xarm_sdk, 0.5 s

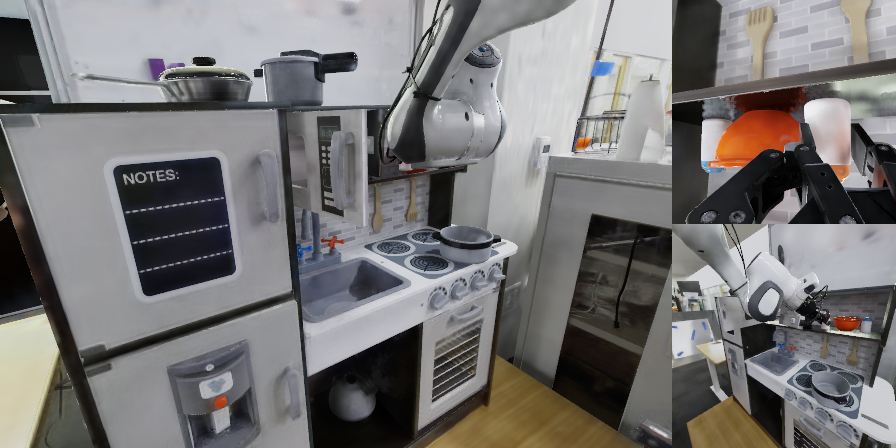R 753 -266 243, 76 -35 -54, 41 91 -1, 32. Camera 157 332 342, 80 -51 -30, -55 -84 -4
arm.set_servo_cartesian([752.6, -266.0, 243.1, -179.0, 57.1, 156.8])
arm.set_gripper_position(304)

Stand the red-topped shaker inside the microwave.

arm.set_servo_cartesian([678.5, -218.5, 262.4, -180.3, 57.5, 166.5])
arm.set_gripper_position(3)
